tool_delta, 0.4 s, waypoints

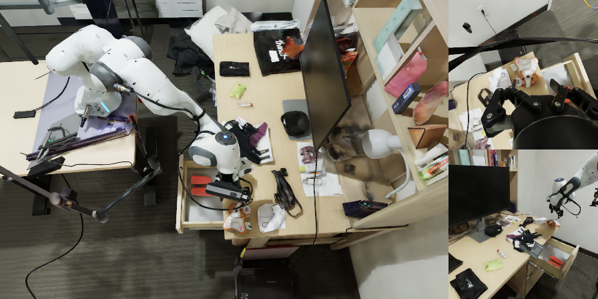R 52 1144 326, 10 92 -38, -93 22 30, 87. Camera 1275, 1 90 44, 100 -1 0

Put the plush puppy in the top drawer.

R500495511499498499501
